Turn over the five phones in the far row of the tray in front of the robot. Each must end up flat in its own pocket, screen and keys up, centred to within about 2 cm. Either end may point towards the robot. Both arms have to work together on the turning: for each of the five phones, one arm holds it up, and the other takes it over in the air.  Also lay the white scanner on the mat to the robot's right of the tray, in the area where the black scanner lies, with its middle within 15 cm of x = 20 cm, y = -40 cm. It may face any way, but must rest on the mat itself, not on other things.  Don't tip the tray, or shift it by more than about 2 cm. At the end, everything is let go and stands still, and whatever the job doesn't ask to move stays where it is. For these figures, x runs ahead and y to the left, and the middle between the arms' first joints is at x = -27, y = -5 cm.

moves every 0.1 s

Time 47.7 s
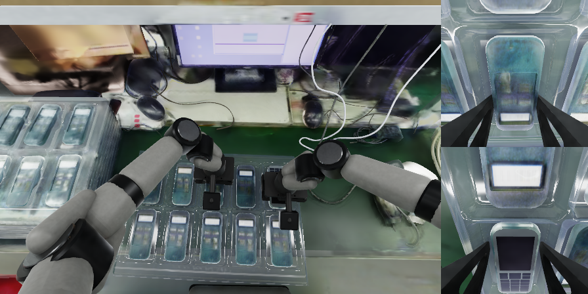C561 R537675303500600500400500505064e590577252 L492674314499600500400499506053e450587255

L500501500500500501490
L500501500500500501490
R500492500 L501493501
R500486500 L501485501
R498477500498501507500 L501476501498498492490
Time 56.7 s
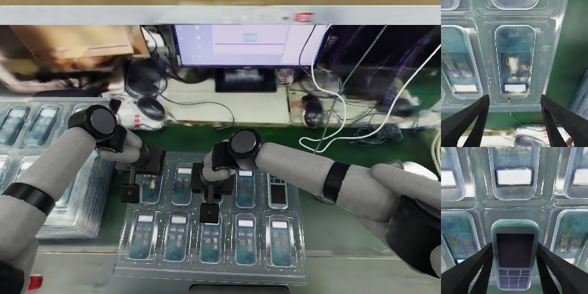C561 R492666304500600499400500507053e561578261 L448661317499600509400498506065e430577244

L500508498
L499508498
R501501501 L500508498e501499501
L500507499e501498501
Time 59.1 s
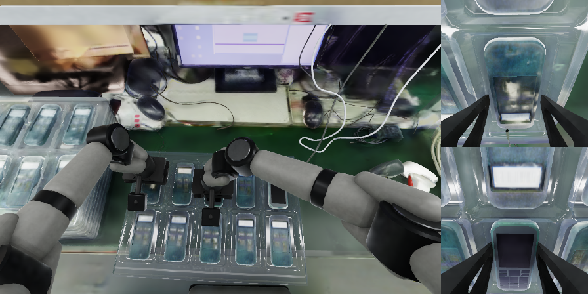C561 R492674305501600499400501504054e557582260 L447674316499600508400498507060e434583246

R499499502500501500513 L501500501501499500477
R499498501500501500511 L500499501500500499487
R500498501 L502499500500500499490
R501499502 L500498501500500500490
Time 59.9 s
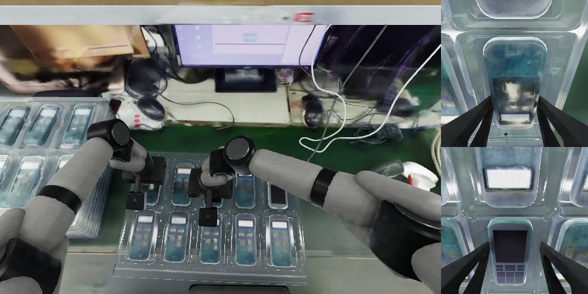C561 R490671304498600499400498505065e559581260 L447674314498600500400498506053e437583248

R504471503500506512500 L502492498490501500490
R511472503500508514500 L503488497494501500490
R514475502500509514500 L505484497e496481501
R514476501500508514508 L504477497500498492490e491478498
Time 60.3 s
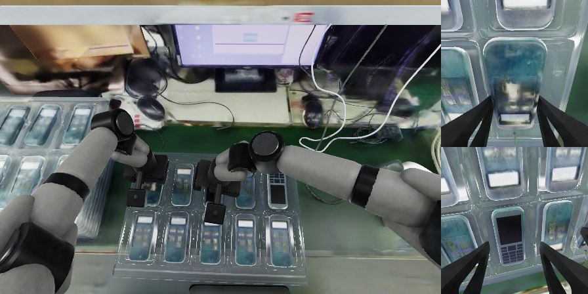C561 R492660303479598500403479513066e573578259 L450670312502600492400502506053e440580252

R513476499499508515508 L500470501499493486490
R515477499499508515505 L506467502498491482490
R516478499500509515500 L514471499497492481490
R517479499500509514500 L522475496497493480490
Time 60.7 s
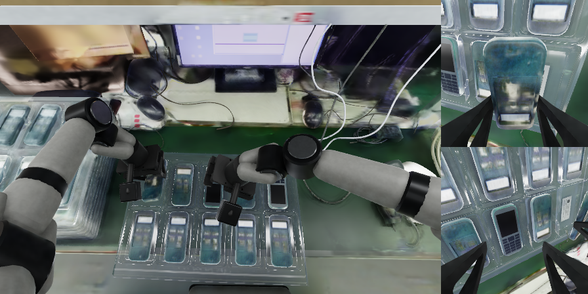C561 R496652302461592502410461521071e586575255 L453660312523597490403523497053e438575251

R517480497499508515500 L524476496497493481490e498487500
R518483497499508515500 L527477496497492482490e499485500
R519486495499508514500 L529477497497492482490
R513493496498506509500 L517485500499496489490
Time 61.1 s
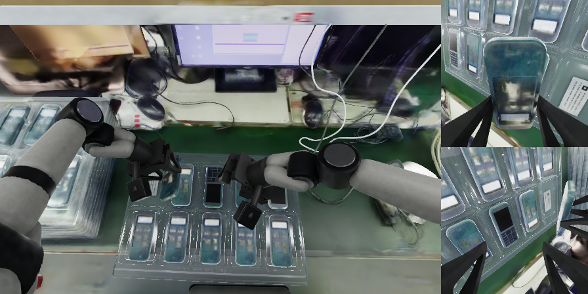C561 R502644300443582507423443529071e598572247 L466651310552585489415550485053e437571251

R512492497499506509500 L517490497498496490490
R510488496499506512500 L527488495498494486490
R510491496499505510500 L522491495498496489490
R513494497499505509500 L521489496498496490490
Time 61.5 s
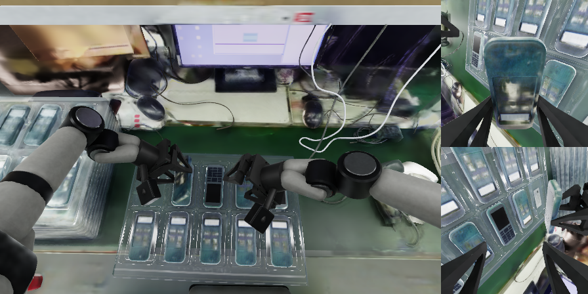C561 R506640298433573511433434534071e604572242 L475647308565575491425562477053e436571249

R512491495499506512500 L528487496498494486490e498496497
R510492494499505510500 L524491495498496489490
R511494495499505510500 L525490497498496488490
R510491494499505513500 L531487498498494484490
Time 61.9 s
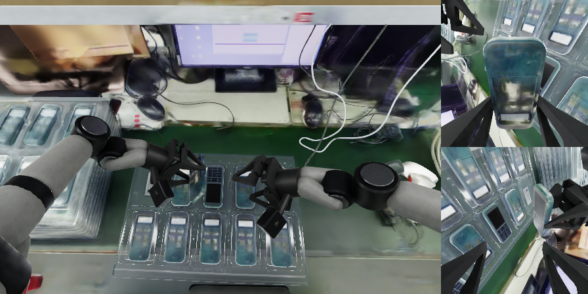C561 R509637296423562515446424538071e608572238 L485643307578562494439573470053e435571248

R509494495498504510500 L526492495498496487490
R510496496498505510500 L524497492497496488490
R508492496499506513500 L526495494497494485490
R506495496499504509500 L522495494498496488490
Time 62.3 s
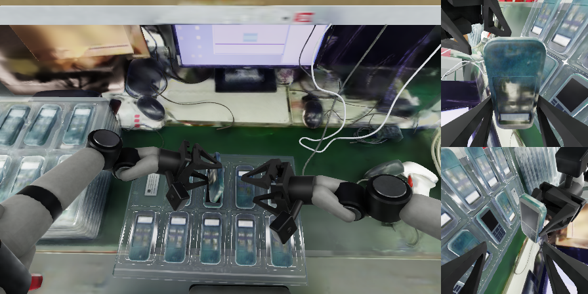C561 R513635295416551520460418541071e611572234 L496640305588547498456582465053e434574246

R506498496499504508500 L519497494498496489490e495518492
R504494497499505511500 L520495496498495487490e495521491
R505496496499504510500 L519498495497496487490
R505498497499504509500 L514501495497496489490
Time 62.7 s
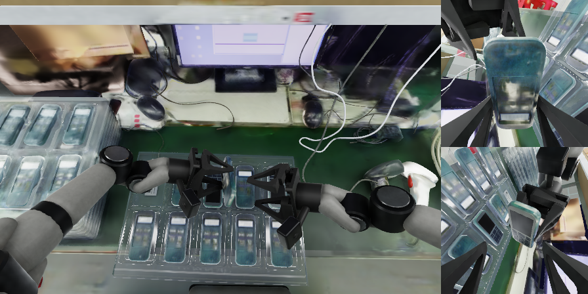C561 R514634293412540524473414544071e613574231 L503640303594533502471587459053e432580244

R503496499499504509500 L513495500498496489490
R503498498499504508500 L514493501499497489490e499520492
R502499499499503506500 L512494500499497491490e498521491
R502498500500502505500 L510500495498498493490
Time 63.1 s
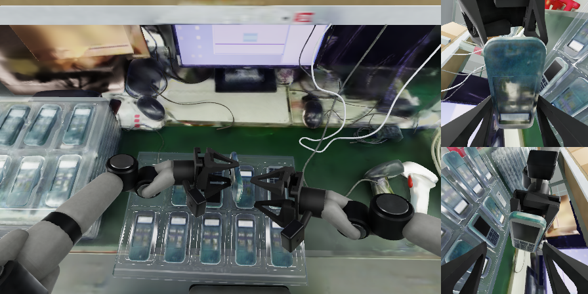C561 R515633293409532527483412545071e613577229 L507637304598520507485589457053e432587241

R501497501500503506500 L507502494497498493490
R500498500500503507500e502514492 L505499500498497492490
R500500499499503507500e502517491 L505495502499496490490e502522491
R499501496498503508500 L508496501499497489490e503526489
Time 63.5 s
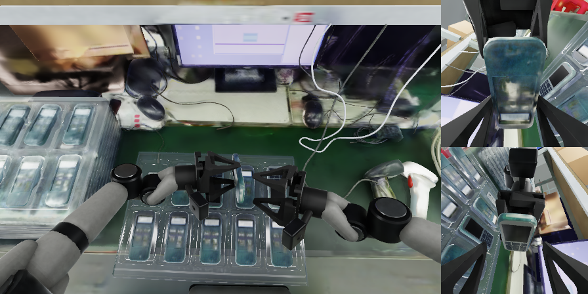C561 R515632294408523532494411546071e614581228 L508637304599510511496589455053e433592239

R499502495499502505500 L507501495498499492490
L507502494498500496490
R500498501e501504497 L502499499
R500497501e501504497 L501496501
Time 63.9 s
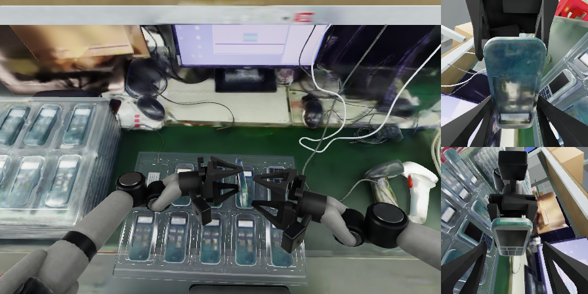C561 R515631293408519533498411546071e614583227 L510639302599505511501588453053e433597237

L501496501
R501503499 L501497501
L501497500
hold
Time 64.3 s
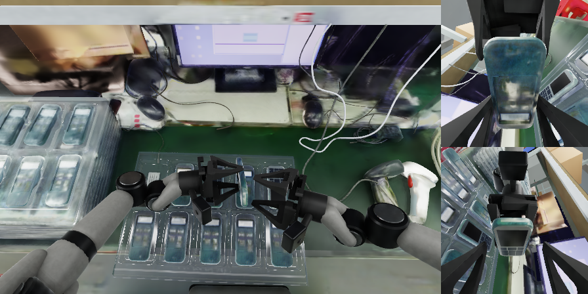C561 R515631293408519533498411546071e614583226 L510638302599505511501588453053e433597237

hold
hold
hold
hold
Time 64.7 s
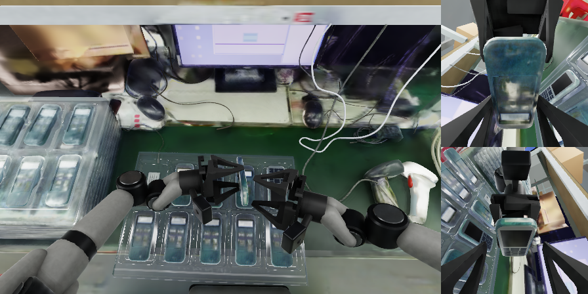C561 R515632293408519533498411546071e614583226 L511637303599505511501589453053e433597237

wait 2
R494499499499499500495
R488498498497498500495
R485497498
R483496499
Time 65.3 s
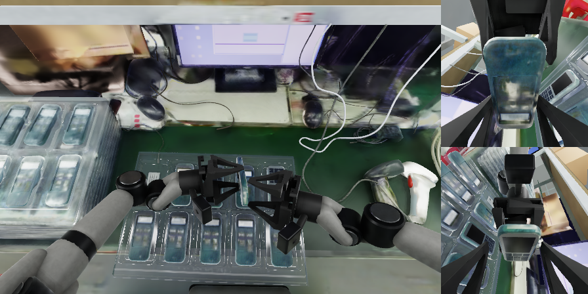C561 R512632292407522531495412547067e613584227 L510637303599505511501589453053e433597237

R487498499e497511498 Le500509494
R491499498e498511497 Le500510494
R496501499499501501476 L500502499
R498501500500501500476 L501503497
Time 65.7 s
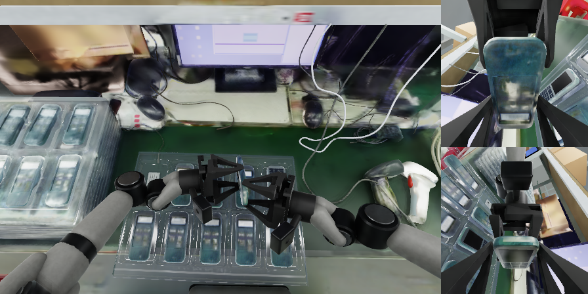C561 R509631292407521531496412548054e613587226 L510638303599505512501588453053e433598236

R499501501500500500487
R499500501500500500491
R499499500500500501491
R499499500500500501491
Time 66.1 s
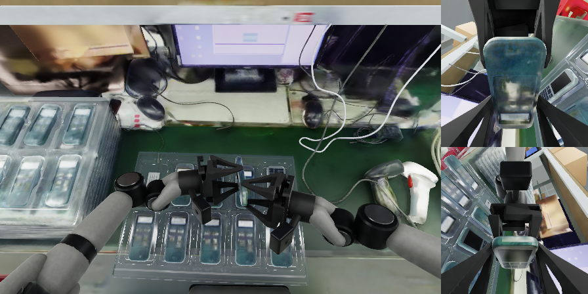C561 R509631292407521531496412548053e613587226 L510638303599505512501588453053e433598236

L500499501500500500514
L500499501500500500514
L500499501500500500511
hold
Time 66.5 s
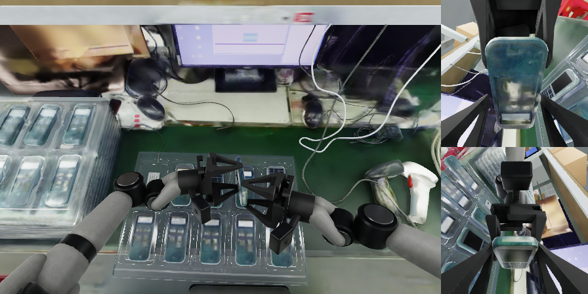C561 R509631292407521531496412548053e612587226 L510637303599505512501588453065e433599236

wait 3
R497501501503499492490 L487500500502499509500
R494502501506497484490 L473500499504498517500
R487501502507496481490 L460500498504498520500
R484502505507497483490 L456500498503497519500
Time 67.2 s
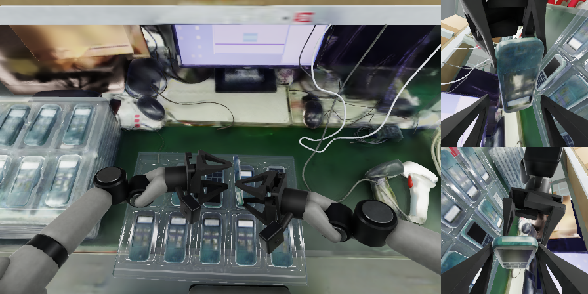C561 R506634293412537530478412543053e612585228 L501636303596523514485590458065e425589233

R485502503505497487490 L467502496502498515500
R481501501505497489490 L468501495502499514500
R479503504505497487490 L464501495502499514500
R475503504505497487490 L461500495502499515500
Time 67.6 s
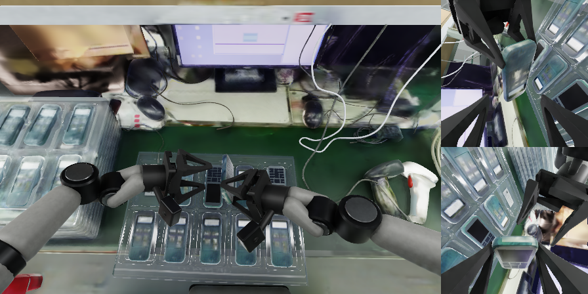C561 R498636294419550529461416537053e608585233 L488635302591538517471587461065e419578229

R473501505506497488490 L458501496502498516500
R473504506506497488490 L459500494502498515500
R472505505505497488490 L459500494502499515500
R481503505503498492490 L470502496502499511500
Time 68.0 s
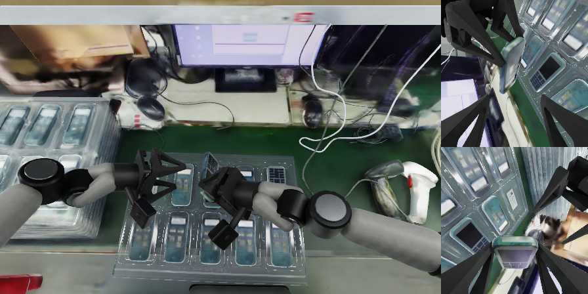C561 R488638296426561529447421530053e601588240 L473634301582554521456582463065e415568224

R480502504504498492490 L471501496502499511500
R477506506505498489490 L467499495502499512500
R471507506505498488490 L459497495502499514500
R476501504504498492490 L468498497502499511500
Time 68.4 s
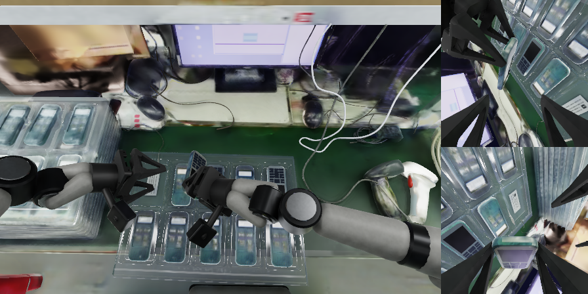C561 R478640297434569531436427525053e592590246 L461633300573564524445576464065e414561221

R477502505504498491490 L470498496502499511500
R476508507505498488490 L466498496502499513500
R472509508505498487490 L458496496503498515500
R477500502504498493490 L469498497502498511500
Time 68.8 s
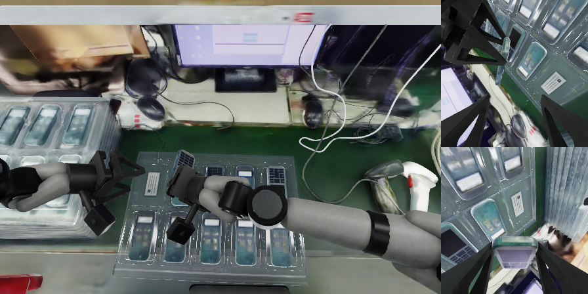C561 R470644300444577532425437521053e581591252 L449632299562574527435567465065e413555218

R476501503505498492490 L471497497502499510500
R475509506505498488490 L467497497503499513500
R472511507505498487490 L462495497503498515500
R468507505506496487490 L460493497502499509500
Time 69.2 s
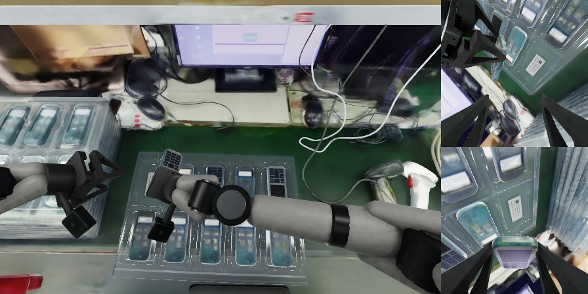C561 R461649302456583535416449516053e567590256 L438630298550581530426558467065e413550215

R467510505507496484490 L461495495501500504500
R475507503506497488490 L469497497
R478507501505496488490 L475500495
R481510503506496486490 L477500496
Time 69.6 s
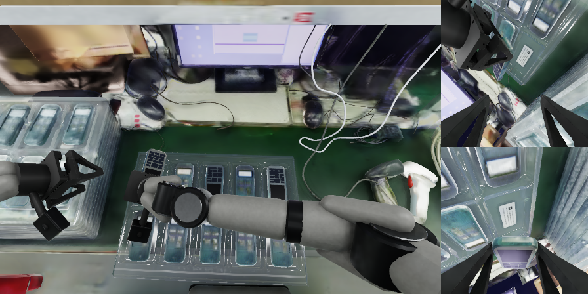C561 R451654304471587540407465509052e552588257 L427628297548582531424557467065e412549215

R486511504505497487490 L478499498
R487507499503497493490 L487501497
R490509499502498496490 L492502497
R495513499501499497490 L491502498
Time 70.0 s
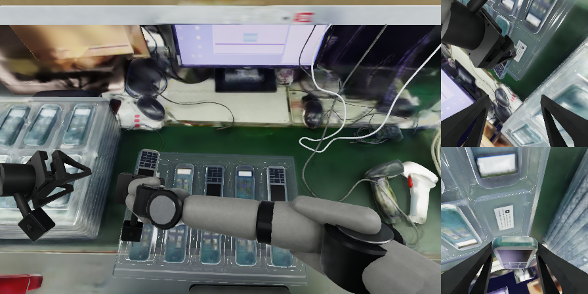C561 R447657305479588542404474506052e542587257 L422628297548582531424557467065e412550215

R497510499 L493501499
R499508499 L495501499
R498506499 L497501499
R498506498 L497502499
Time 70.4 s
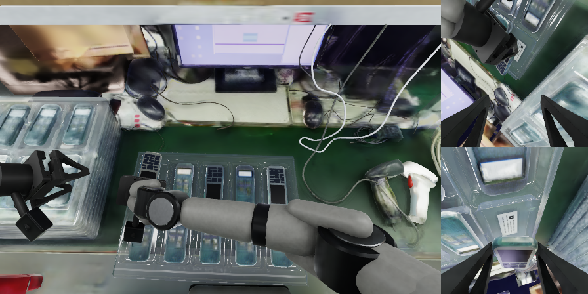C561 R447661305481589542403476507052e540588256 L421628297548582531424557467065e412550215

R499506499 L497502499
R499506499 L498501499
R498506499
R498505498
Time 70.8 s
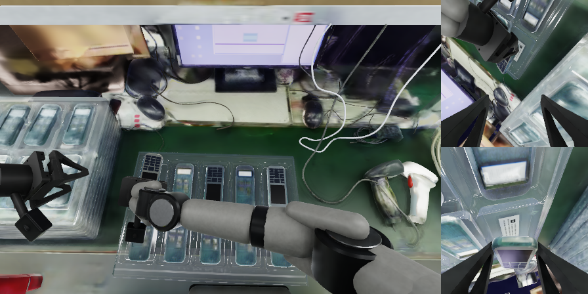C561 R447663305481589542403476507052e539589255 L421628297548582531424556467065e412550215

R499502499
R498500499
hold
hold
hold
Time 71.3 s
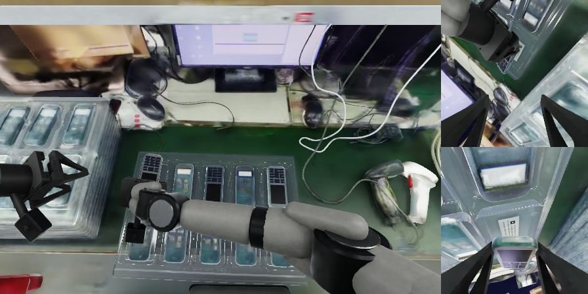C561 R447663305480588542403476506052e539589255 L421628297548582531424556467065e412550215

hold
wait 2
R497503494497500497490
R494505488493499494490
R494505489491500496490
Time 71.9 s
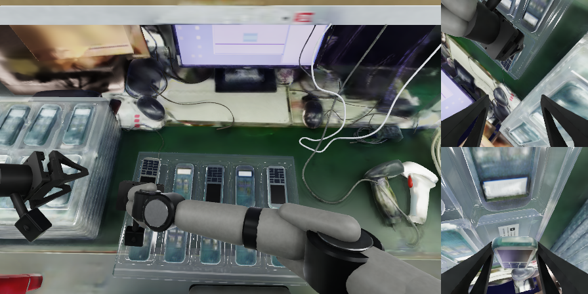C561 R445665302483591538402480504052e536589255 L421628297548582531424556467065e412550215

R496504494491501499490
R501506499492502500490
R502508500494502500490
R500506502
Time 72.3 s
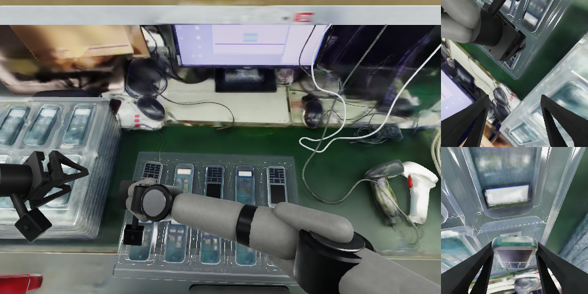C561 R446668302485594531402482507052e533588254 L421628297548582531424556467065e412550215

R497504503500500501490
R497505503505500501490
R499507503509500500490
R500506501506501500514
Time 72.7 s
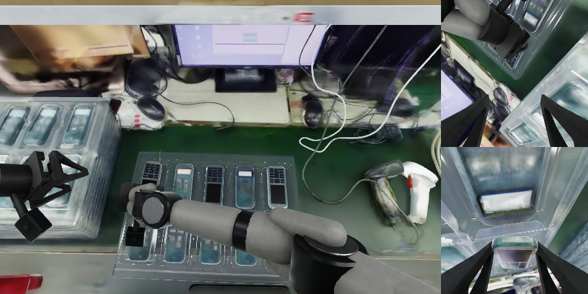C561 R445671302485592537402482505053e532589253 L421628297548582531424556467065e412550215

R500502501501501501510
R500499502500501501507
R500498502
R501499502
